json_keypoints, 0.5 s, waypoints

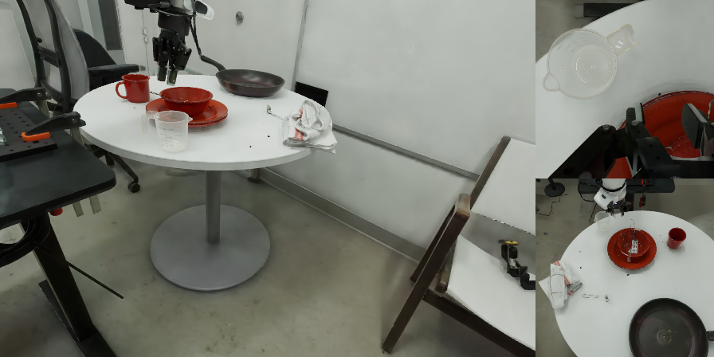R 448 -71 153, -25 1 -97, -1 100 1, 40. Camera 19 -754 353, 69 50 -53, 64 -76 11
{"arm": {"points": [477.4, -71.6, 269.4, 447.8, -100.5, 152.9, 447.4, -40.9, 153.5]}}

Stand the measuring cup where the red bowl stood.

{"arm": {"points": [385.9, -204.1, 239.6, 380.2, -222.8, 117.5, 395.5, -166.0, 122.4]}}
